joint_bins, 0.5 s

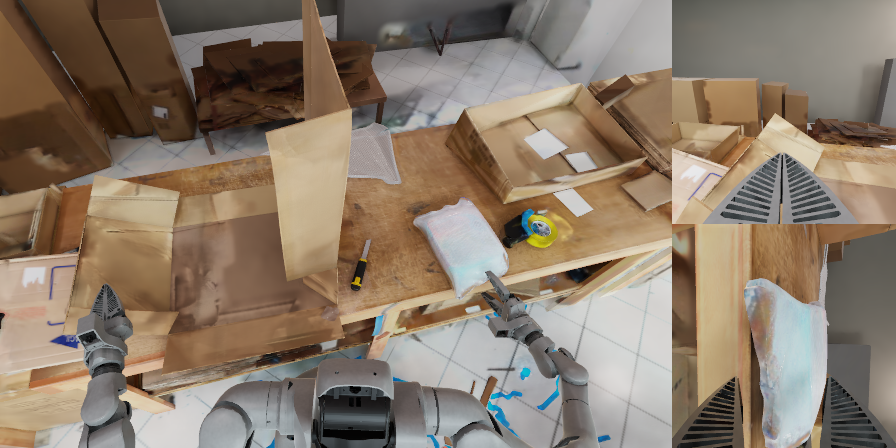R joints -96 -58 28 -81 -41 37 -10, 473 -501 65, 89 28 -37, 35 12 93, 95. L joints 121 6 -83 -148 -76 25 -1, 281 642 361, 88 42 -21, 43 -90 1, 0. Camera -106 42 1309, 55 0 -84, 3 -100 2

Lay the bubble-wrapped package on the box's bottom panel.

135 126 121 129 130 125 131 203 128 128 128 128 128 128 128 0
